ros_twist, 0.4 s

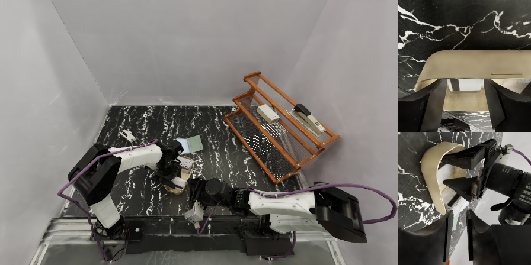R 158 5 116, 32 80 -51, 19 47 86, 20. L 207 86 24, -3 2 -100, 93 -38 -4, 53. Camera -110 -20 812, 62 -2 -79, -1 -100 1

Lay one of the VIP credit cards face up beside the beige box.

right_twist: {linear: {x: 0.000, y: 0.000, z: 0.000}, angular: {x: 0.00, y: 0.00, z: 0.00}}
right_gripper: {position: 0.020}
left_twist: {linear: {x: 0.000, y: 0.000, z: 0.001}, angular: {x: -0.01, y: -0.01, z: 0.02}}
left_gripper: {position: 0.048}
